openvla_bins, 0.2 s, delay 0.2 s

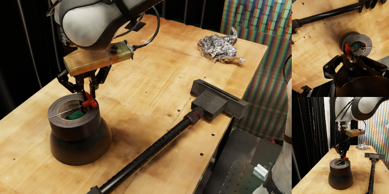R -147 -6 747, -1 74 67, -87 33 -37, 15. Camera 639, 0 -74 -67

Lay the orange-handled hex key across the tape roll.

128 128 128 128 128 128 0
